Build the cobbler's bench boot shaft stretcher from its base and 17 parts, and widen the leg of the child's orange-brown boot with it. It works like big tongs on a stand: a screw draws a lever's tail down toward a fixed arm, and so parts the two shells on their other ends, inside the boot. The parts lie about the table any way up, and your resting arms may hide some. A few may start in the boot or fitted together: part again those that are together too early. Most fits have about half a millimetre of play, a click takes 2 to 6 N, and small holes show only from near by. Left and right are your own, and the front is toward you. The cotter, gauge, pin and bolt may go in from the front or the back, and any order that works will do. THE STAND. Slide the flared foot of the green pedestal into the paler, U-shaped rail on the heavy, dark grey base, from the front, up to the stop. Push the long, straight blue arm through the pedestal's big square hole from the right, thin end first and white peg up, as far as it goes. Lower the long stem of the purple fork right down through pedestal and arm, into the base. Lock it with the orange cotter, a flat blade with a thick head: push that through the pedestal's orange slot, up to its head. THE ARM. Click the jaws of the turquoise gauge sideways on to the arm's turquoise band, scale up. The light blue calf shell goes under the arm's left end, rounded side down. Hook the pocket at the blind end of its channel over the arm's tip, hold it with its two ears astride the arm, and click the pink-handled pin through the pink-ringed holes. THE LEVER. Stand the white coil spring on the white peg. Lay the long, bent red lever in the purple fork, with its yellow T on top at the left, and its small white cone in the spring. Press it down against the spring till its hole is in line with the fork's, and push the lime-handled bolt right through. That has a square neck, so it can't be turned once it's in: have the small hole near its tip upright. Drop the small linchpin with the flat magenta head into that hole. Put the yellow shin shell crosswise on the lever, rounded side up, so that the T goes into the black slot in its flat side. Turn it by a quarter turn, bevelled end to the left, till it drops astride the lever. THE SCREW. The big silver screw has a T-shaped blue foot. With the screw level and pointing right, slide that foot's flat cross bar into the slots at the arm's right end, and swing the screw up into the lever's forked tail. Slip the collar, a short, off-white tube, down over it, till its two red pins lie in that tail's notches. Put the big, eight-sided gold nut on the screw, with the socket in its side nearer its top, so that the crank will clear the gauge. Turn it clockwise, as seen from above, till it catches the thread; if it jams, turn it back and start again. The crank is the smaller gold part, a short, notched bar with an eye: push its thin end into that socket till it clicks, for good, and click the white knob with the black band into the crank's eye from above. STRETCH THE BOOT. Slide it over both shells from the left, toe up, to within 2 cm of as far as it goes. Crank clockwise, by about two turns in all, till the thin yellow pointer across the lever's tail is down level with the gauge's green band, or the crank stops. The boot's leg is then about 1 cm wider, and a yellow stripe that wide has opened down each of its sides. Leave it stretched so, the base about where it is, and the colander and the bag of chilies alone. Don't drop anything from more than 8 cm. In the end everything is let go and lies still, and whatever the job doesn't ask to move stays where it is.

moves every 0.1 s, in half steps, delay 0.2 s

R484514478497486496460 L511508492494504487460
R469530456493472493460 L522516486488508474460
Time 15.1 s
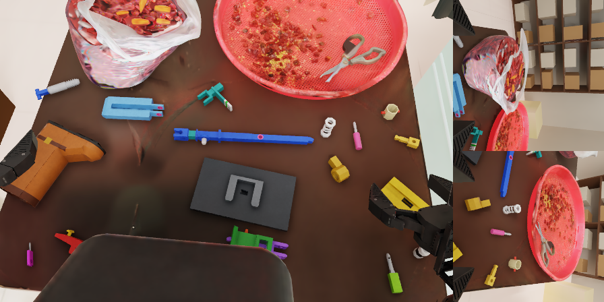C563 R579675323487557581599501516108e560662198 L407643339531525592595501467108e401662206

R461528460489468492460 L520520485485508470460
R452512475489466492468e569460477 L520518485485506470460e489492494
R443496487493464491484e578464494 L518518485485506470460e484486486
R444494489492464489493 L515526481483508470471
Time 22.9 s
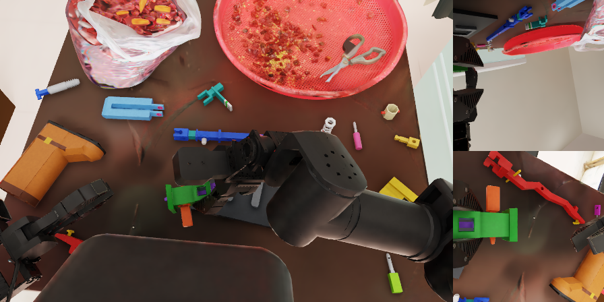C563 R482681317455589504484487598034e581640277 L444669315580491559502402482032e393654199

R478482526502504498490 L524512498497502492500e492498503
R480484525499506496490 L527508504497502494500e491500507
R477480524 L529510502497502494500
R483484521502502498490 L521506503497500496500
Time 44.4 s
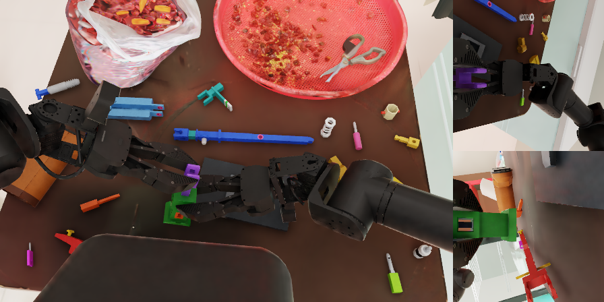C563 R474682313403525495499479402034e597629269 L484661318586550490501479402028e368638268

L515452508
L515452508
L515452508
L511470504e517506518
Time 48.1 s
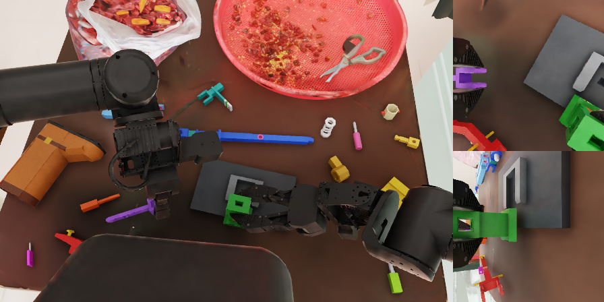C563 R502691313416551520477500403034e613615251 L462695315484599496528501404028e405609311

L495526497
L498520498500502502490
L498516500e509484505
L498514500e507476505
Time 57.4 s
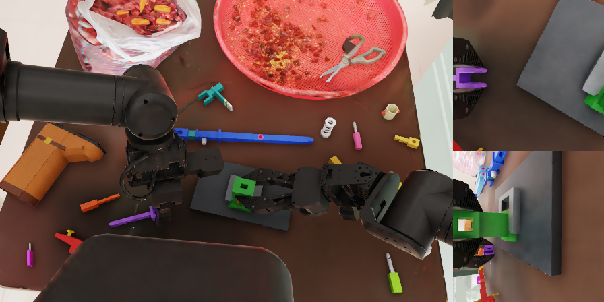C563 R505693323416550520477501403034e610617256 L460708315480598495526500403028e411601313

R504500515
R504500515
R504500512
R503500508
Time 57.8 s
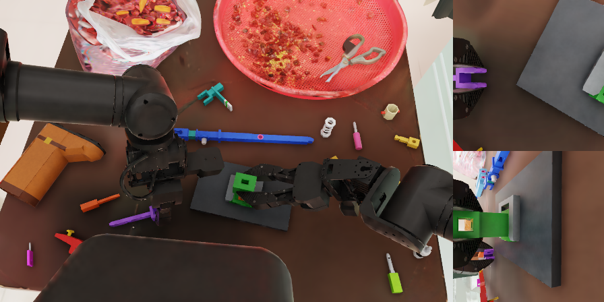C563 R505693326416550520477501403034e610618257 L460708315480598495526500403028e411601313

R503500506
R503500506
R503500508
R503498508
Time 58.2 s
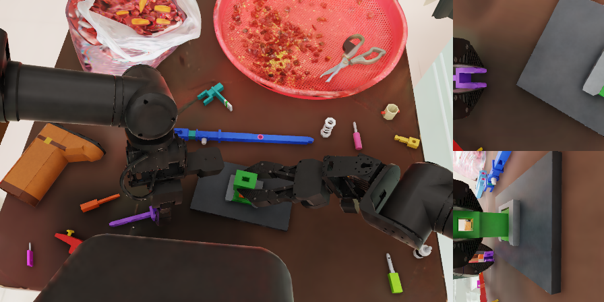C563 R506693327416550520477501403034e609618258 L460708315480598495526500403028e411601313

R503498508
R503498506
R503498506
R503498506
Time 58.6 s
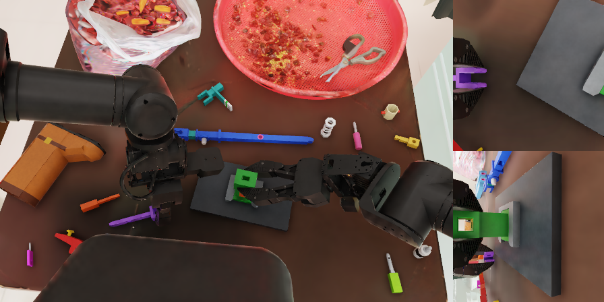C563 R506693327416550520477500403034e609618258 L460708315480598495526500403028e411601313

R503498506
R503498506
R503498506
R503498506
R503498506
R503498504502502498514 L500500500500500500519
R500498502502502498512 L500500500500500500519
R526484496502500500509 L507470505500500498515
R550474486 L516442510499502496506e508440501
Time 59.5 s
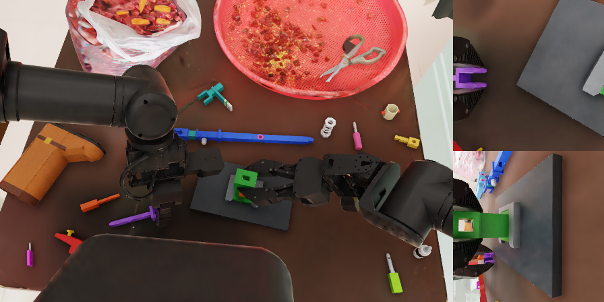C563 R506693328416550521476501403039e609617257 L460708315480598495526500403035e411600313

R561472486 L523430517e512426498
R556468493507494495500 L526452536504506489500
R555466500515488492500 L537474553505508479500
R551468502515488494500 L540482548503508477500
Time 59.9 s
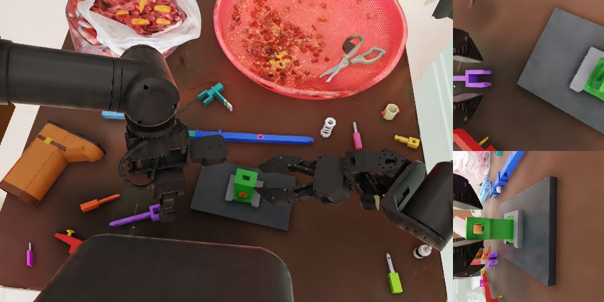C563 R515687327416550521478503403044e613613252 L464698318483598495524499403045e412592313

R549474504515488494500 L542488546501510478500e485488496
R548474507517488491500 L542492550500510476500e485484494
R541476506515488492500 L530494550503508479500
R541476506515488492500 L532496550503508479500
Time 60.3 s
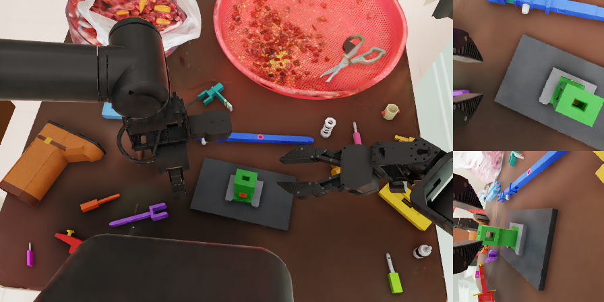C563 R526680328417552519487516402044e615609248 L473695329500600498517498402046e408592312

R546476507517486491500 L537496555503508477500
R544478507515488492500 L532496550501506480500
R544478507515488492500 L530498550501506480500
R545474505517486491500 L535498557502508475500
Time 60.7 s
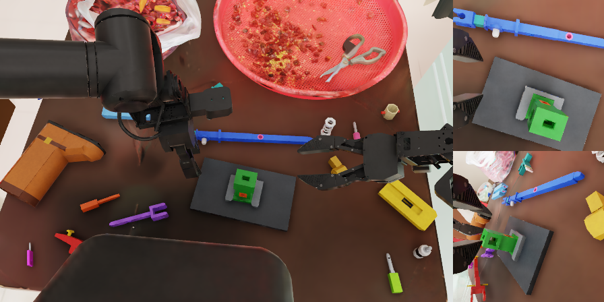C563 R534675330418554518497528404044e616606246 L480694339514599499510498401046e406592312

R544476507515488492500 L528500552503506479500
R542478508515488492500 L528500552501506480500
R544476507517488491500 L537498557500508476500e502542502
R544478507515488494500 L533500554503508479500e506544501
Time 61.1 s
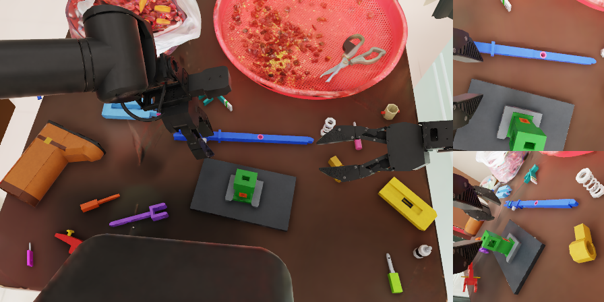C563 R544669332420557517510540409044e616604244 L489693351532595499503498400046e405596312

R546476507515488492500 L540518538501506484500
R548474509517486491500 L548536533502504486500
R540476510515488494500 L538538522500502488500
R540480510515488492500 L514520512
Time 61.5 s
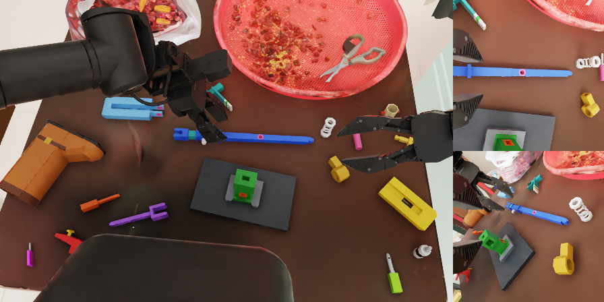C563 R553663333421560516521551416044e617603245 L497695361545589499496500400046e408603312

R540478508517486491500 L503502504
R538478510515488492500 L502496502
R521490505507494495500
R515492504506496497500
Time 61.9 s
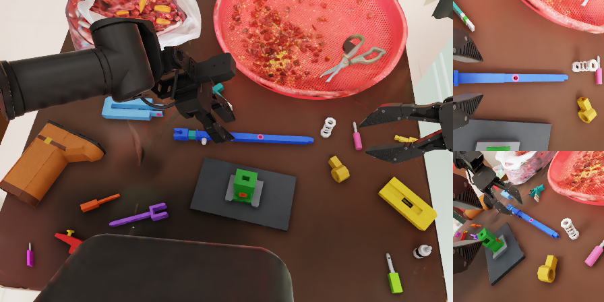C563 R562657335423562517532559426044e616603246 L500699363548588498496500400046e412608313

R516492501506494497500
R519492503506494497500
R512496502506494497500
R510498500504496497500
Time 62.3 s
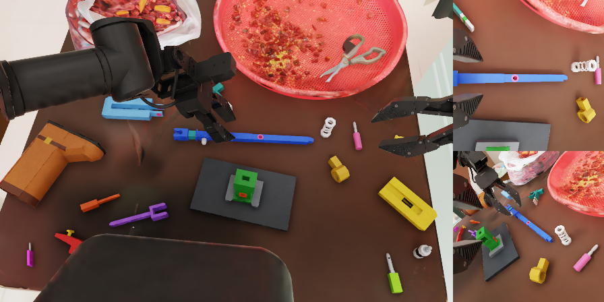C563 R566654336424563517536562430044e616603248 L500699363548588498496500400046e412608313

R508498499504496497500
R508498501
R508498501502496498500e497512505
R508498501504496497500
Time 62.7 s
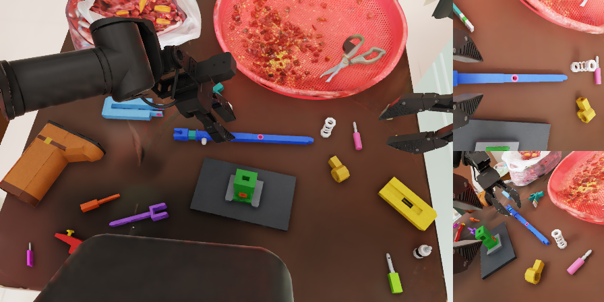C563 R569653337425564518539564434044e615603249 L500699363548588498496500400046e412608313

hold
R499506496
R495506497
R495506497
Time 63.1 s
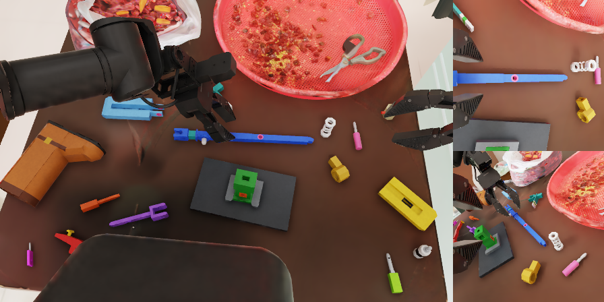C563 R570651338425564518541566436044e615604250 L500699363548588498496500400046e412608313

R497506496
R497508496
R497506496
R497504496
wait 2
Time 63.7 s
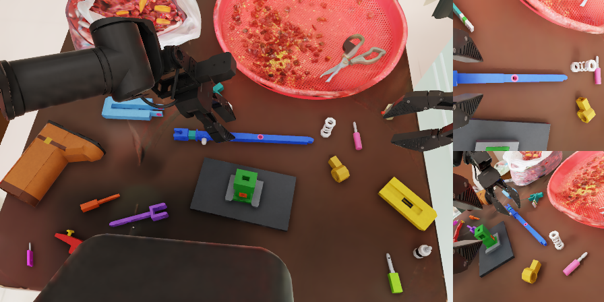C563 R570652337425564518541565436044e615604250 L500699363548588498496500400046e412608313

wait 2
L508512499
L512522498
L514524496
L508516499
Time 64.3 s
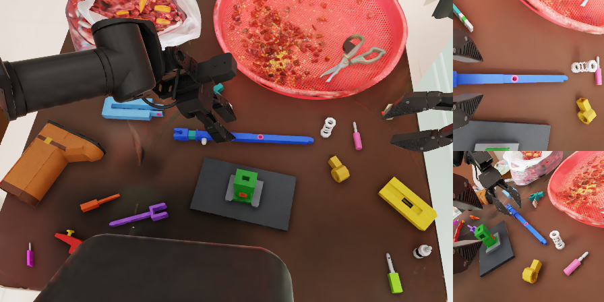C563 R570652337425564517541565436044e615604250 L501700363548588498496500400046e412609313

L506512499
L506512499
L508514499
L508514499
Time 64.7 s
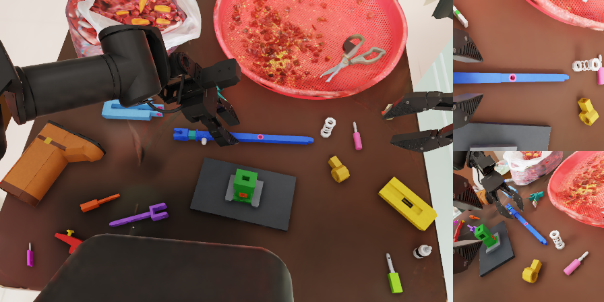C563 R570652337425564517541565436044e615604250 L503703363548588498496500400046e415611313

L506514499
L506514499
L504510499
L502506500
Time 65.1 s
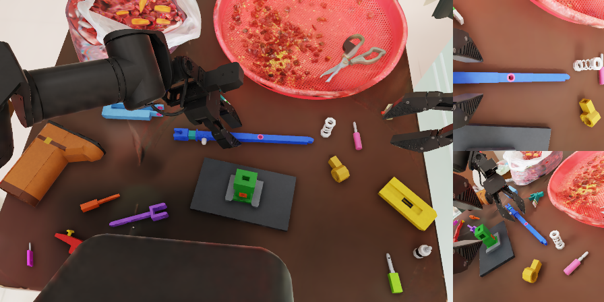C563 R570652337425564517541565436044e615604250 L504706363548588498496500400046e416612313

hold
hold
hold
L500502498500500502462
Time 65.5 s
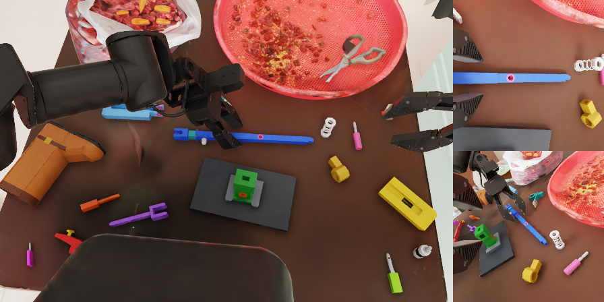C563 R570652337425564517541565436044e615604250 L505706363548588498496500400046e417613313

L500500500500500502462
L500498500500502500472
L500498500500500500490
L498500502500500500492
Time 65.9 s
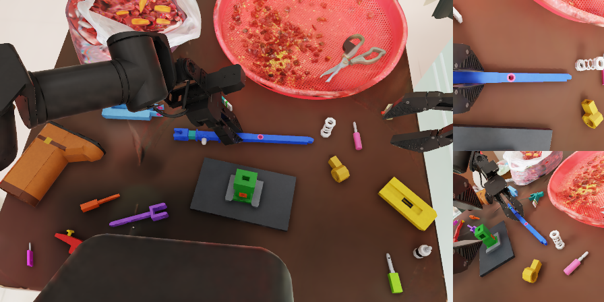C563 R570652337425564517541565436044e615604250 L505707362548588498496500400017e417613313

L500498500500500500492
L500498502500500500492
hold
hold
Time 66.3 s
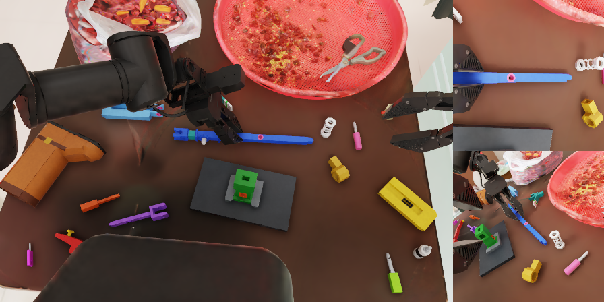C563 R570652337425564517541565436044e615604250 L504707362548588498496500400016e417613313

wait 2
R468478513489508510496 L500460500499496496490
R435454526480516517500 L500418500499490492490
R421446527481518519500 L501416504501480484490
R423448524481518521500 L502438498501476478490
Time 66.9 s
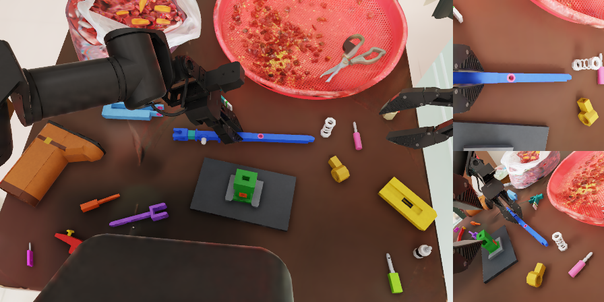C563 R566649339423562518534563430043e615604249 L504702362549587498498499400016e414611313

R434460520479518522500 L494460491497474478490
R442472519479518522500 L498462490498474476490
R450484516479518522500 L500464490498474476490e436532469
R455494513479518522500 L498466490498474476490e442536467
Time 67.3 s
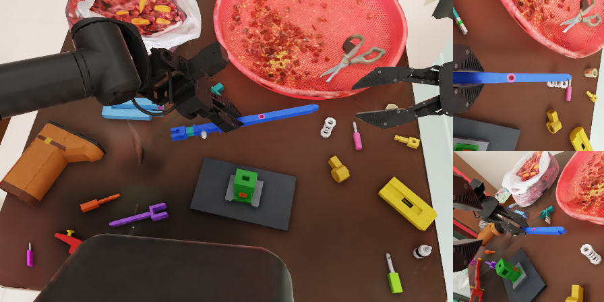C563 R552641345417552521513554417041e615603249 L504689363561579509517498401016e401609310

R461502510479518522500 L500464490496472476490
R465508508479518520500 L498464490496472476490
R471514507479518520500 L501464492498474476490
R473516506477518522500 L499466492498474476490
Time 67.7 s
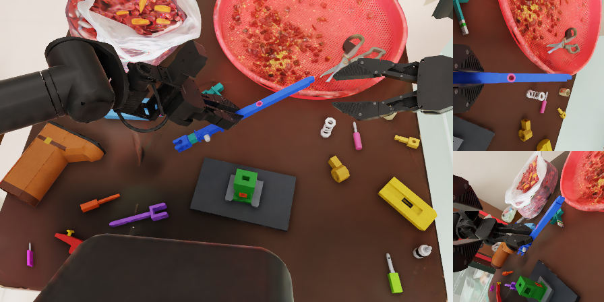C563 R544639348413543525495544410041e615603249 L504683363569569521534494406016e391614304

R475522506477520522500 L498466490498474476490
R474522504477520520500 L498466490498474476490
R478522499477518520500 L498466490498474476490
R478520499479518522500 L496468490498474476490
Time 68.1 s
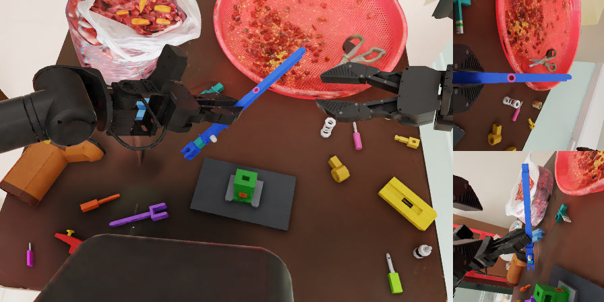C563 R538642350412533533474524407041e616604248 L504674362575555537553484416016e382619297

R479522495477518522500 L496468490496472476490
R480522487477518522500 L498468490497472478490e487538470
R481518481477520520500 L500466488499474478490e491540471
R482518475477518520500 L498466490498474476490
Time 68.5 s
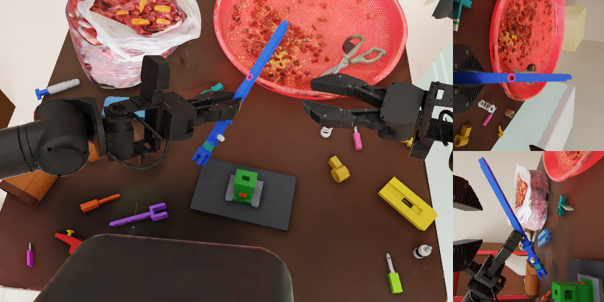C563 R533646350412524542458503409041e616605246 L503666362574542553566474429016e378624291

R484512462479518522500 L496468490498474476490
R486512452479520522500 L498468490498474476490
R488508437477518520500 L502468489496476476490
R489504427479516520500 L502470489497478478490
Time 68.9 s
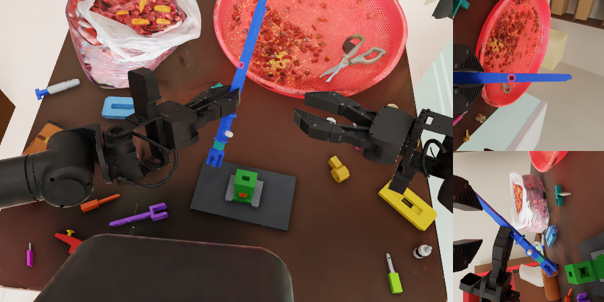C563 R530648345416518551446482418041e617604240 L501658362567530568573462444016e377632286

R494502446486510514500 L501480492499484484490
R475510470487508510500 L503478491499484484490
R459508484488512512500 L499472494497476480490
R465502485491506509500 L505480491498486486490e523534490
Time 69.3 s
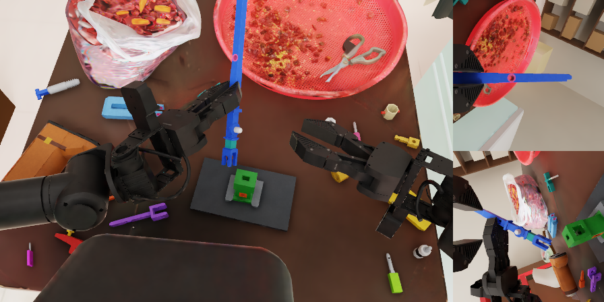C563 R528649334419516557441467426041e618599231 L501653361561523576575452455016e380637285

R485500492 L503482491498486484490e526538488
L493470497499476478490
L501482494498486486490
L499488496498486488490
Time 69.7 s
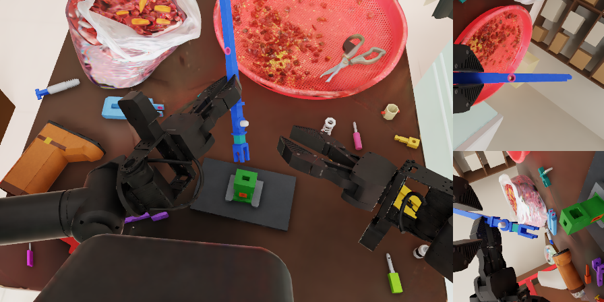C563 R523651332422515560439459432041e618600231 L500647360550516585574441468016e386645283

L496478499500482486490
L503482495498486486490
L498492500499490492490
L500492498499492494490
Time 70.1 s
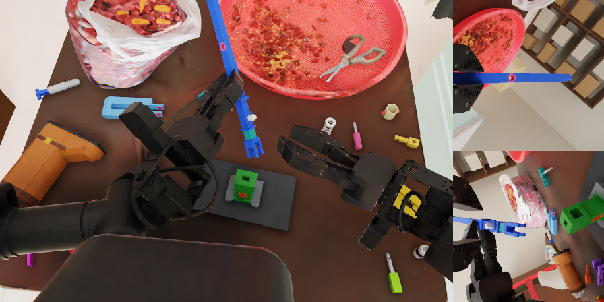C563 R523650332422515560439459432041e618600231 L500643359541512591571433477016e394651283

L498490498499490492490
L500486498500490490490
L498490500499490492490
L498490500499490492490
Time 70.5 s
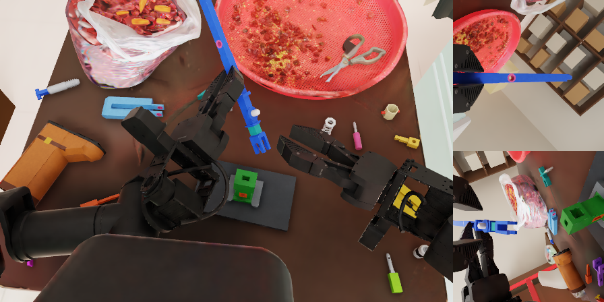C563 R523650332422515560439459432041e618600232 L500640359535510593568429482016e399654282

L498490498501492492490e522518488
Le512512488
hold
hold
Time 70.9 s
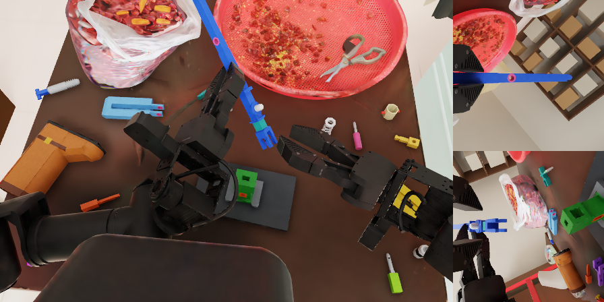C563 R523650332422515560439459432041e618600232 L500638359530508595565426486016e403657281

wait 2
R487504510
R473506520502500500500
R465506524
R465506524
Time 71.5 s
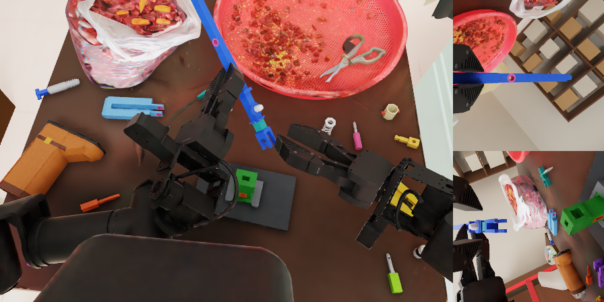C563 R521651334422515561439459432041e618601233 L500638359530508595565426486016e403658281

R469504523
R475502520
R480504517
R489502510
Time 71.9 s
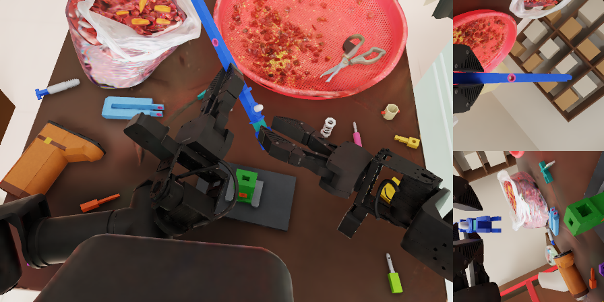C563 R515652338422515561439460431041e617606240 L500638359530508595565426486016e403658281

R491502507
R491502507
R489502508
R491502507
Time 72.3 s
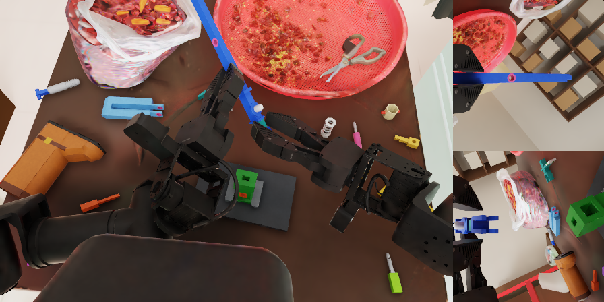C563 R512652341422515561439460431041e616609243 L500638359530508595565426486016e403658281

R491502507
R491502509
R493502507
hold
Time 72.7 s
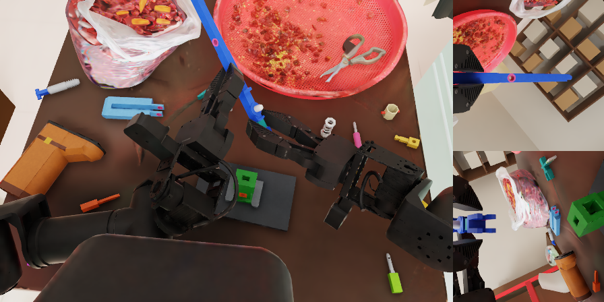C563 R510653342422515560439460431041e615610244 L500638359530508595565426486016e403658281

hold
hold
hold
R502500500502500500469
R502500500502500500469
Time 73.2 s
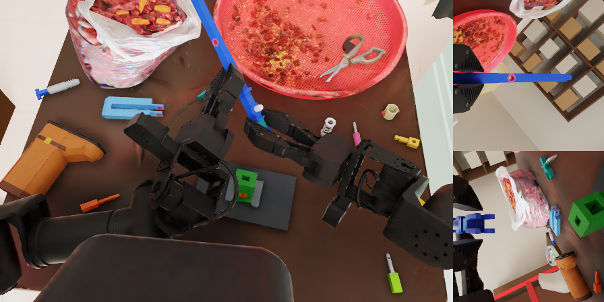C563 R509653343422514560440460431041e615611245 L500638359530508595565426486016e403658281

R500502500500500500477
R500502498498500500488
R500502498500500500488
R500500500500500500489
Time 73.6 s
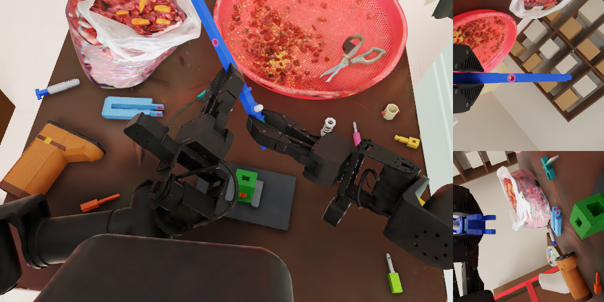C563 R509653343422514561439460431023e615611245 L500638359530508595565426486016e403658281

R500500500500500500489
R500500500500500500489
L500500500500500500514
L500500500500500500512
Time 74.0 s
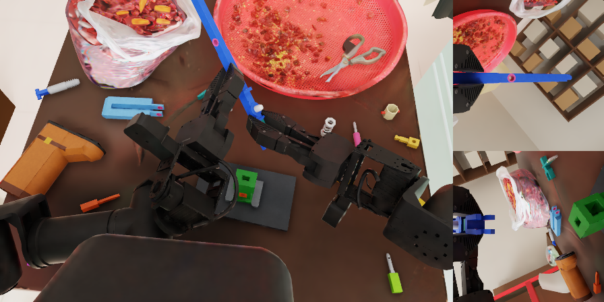C563 R509653343422514561439460431022e615611245 L500638359530508595565426486016e403658281

R522514484503490495490 L492498473498502502509
R544528469504482489490 L481498444
R560538468504484487490 L479502430
R538520482503490493490 L489508455
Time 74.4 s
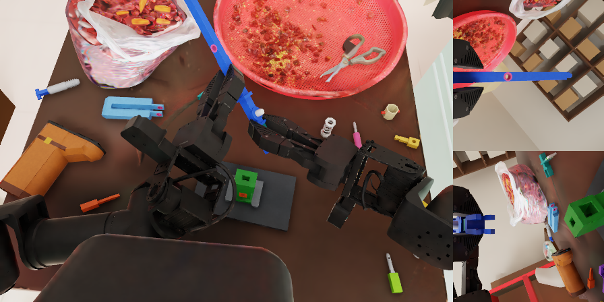C563 R511655340419515556443463427022e616610244 L498637356530508595566426486026e402658280

R538520482505490491490 L483518468495510509500e455494473
R546526470508482487490 L470526466495516517500e425476471
R557530475506482487490 L466524465495516517500
R557526477506482487490 L474518474495518517500
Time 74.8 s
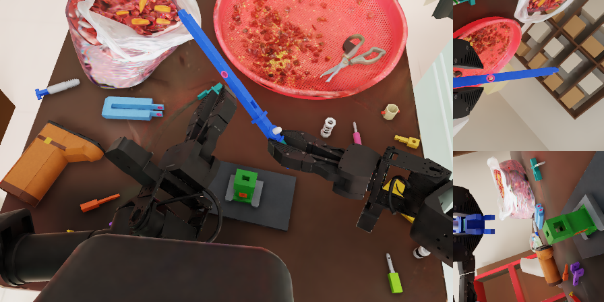C563 R520660334414519547449469419022e617607240 L495639346534511593568429484026e394657275

R561524476508480485490 L475518482493520517500
R556520481508484487490 L476510490496518515500
R556518485508486487490 L478508491498518514500
R559520479510482484490 L478512491497520517500
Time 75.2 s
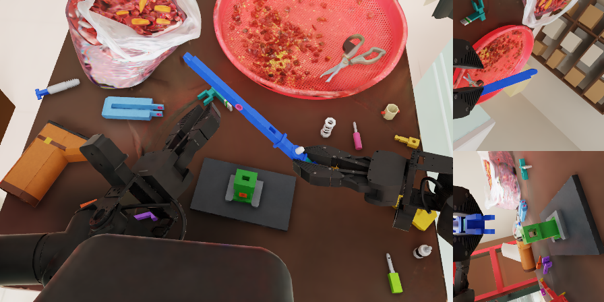C563 R531666328410527535459478411022e617605238 L489644342544520587574436477026e378647272

R562518480509484482490 L476510492497518517500
R560518482507488483490 L477506494499516516500
R564518482507488483490 L477508494499518516500
R566520480507488483490 L475506496499518516500
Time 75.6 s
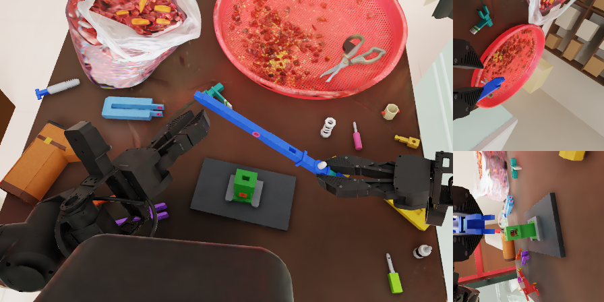C563 R543671322410536525469487406022e618603236 L485647340553528580577444469026e367634270

R541510490504494489490 L484502499500510510500
R541510490502496489490 L484502499501510508500
R554516481504494485490 L483510493498518512500
R568522479503494481490 L473510498499518516500
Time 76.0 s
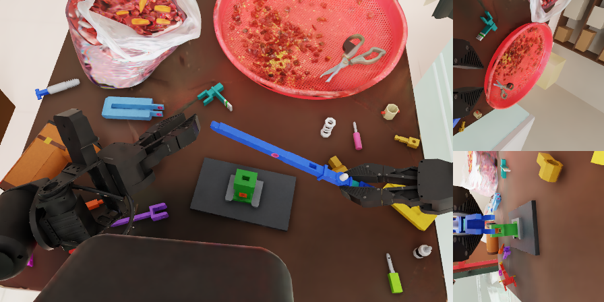C563 R553674319412543521474493404022e618602234 L482648339558534574578450462026e361624267

R543514487502496489490 L482500503502510510500
R541514490502500489490 L480504503502510510500
R553522479499498484490 L479512495500518512500
R567526475499500482490 L470510501502518516500
